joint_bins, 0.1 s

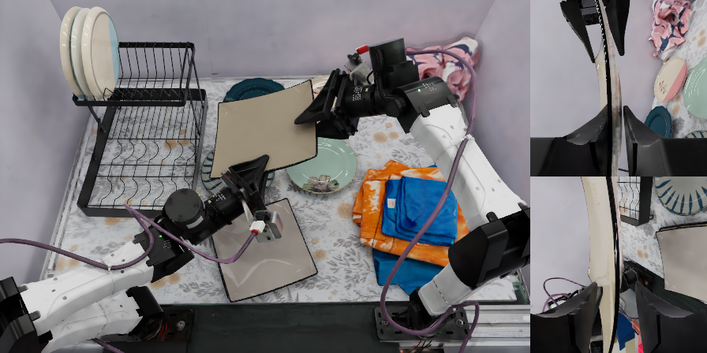R joints 20 91 97 -49 -40 52, 317 -48 333, 31 79 -53, -6 -54 -84, 38. L joints -53 54 31 28 2 66, 237 32 311, 57 -81 9, -28 -30 -91, 11. Camera -185 18 964, 52 2 -86, 0 -100 -2

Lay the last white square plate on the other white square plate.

128 128 128 128 128 128 53 128 128 128 128 128 128 1
